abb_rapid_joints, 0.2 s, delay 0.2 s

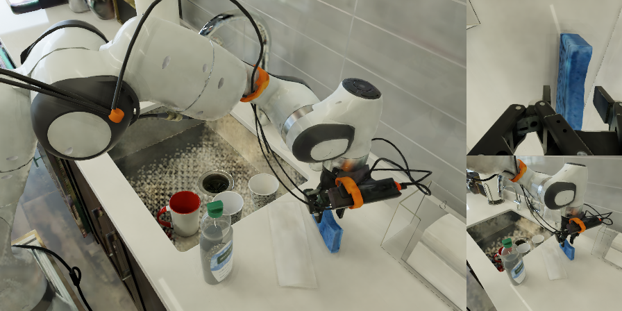R joints -25 28 4 -99 -2 127 -85, 615 -255 68, 0 0 -100, -91 41 0, 51. Camera 79 -567 798, 46 57 -68, 78 -63 0
MoveAbsJ [-25.5,28.1,3.5,-98.6,-2.2,126.7,-84.9], vmax, fine, tool0;
g_MoveTo 50.6;

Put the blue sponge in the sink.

MoveAbsJ [-25.5,29.0,3.6,-98.8,-2.3,127.7,-84.8], vmax, fine, tool0;
g_MoveTo 10.2;
